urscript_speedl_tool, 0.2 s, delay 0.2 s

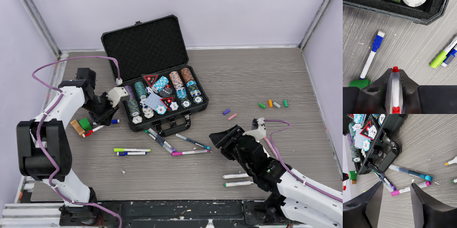R 132 844 390, -31 45 84, 61 77 -19, 41. L -261 870 480, 37 91 18, 53 -5 -84, 8. Camera 951, -3 86 50, 100 3 0

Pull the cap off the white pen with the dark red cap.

speedl(in_tool([0.000, 0.000, 0.000, 0.00, 0.00, 0.00]), a=5) # right
rq_move(131) # right
speedl(in_tool([0.093, 0.089, 0.056, -0.13, 0.04, -0.34]), a=5) # left
rq_move(255) # left
